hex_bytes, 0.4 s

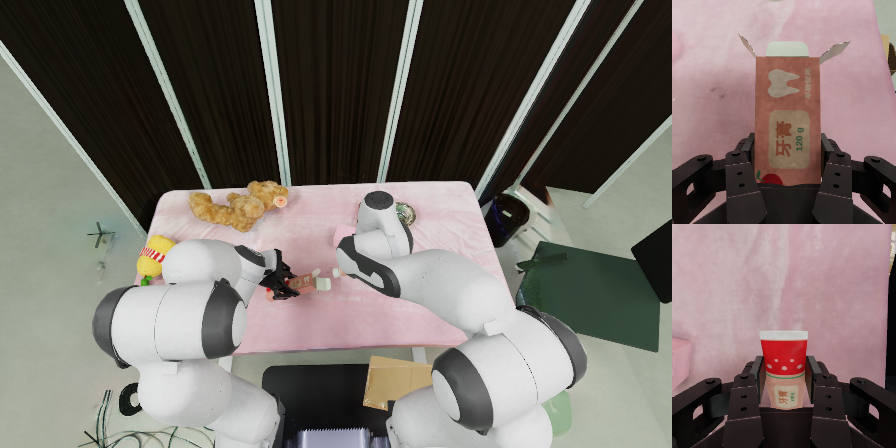R 117 980 524, 0 100 0, -3 0 -100, 31. L -110 1079 495, 65 76 5, 10 -2 -99, 43. Camera 1197, 2 82 57, 100 -2 0

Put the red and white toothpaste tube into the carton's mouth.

65A8417057E890C774FFF8317B97AB7B98BF858F59
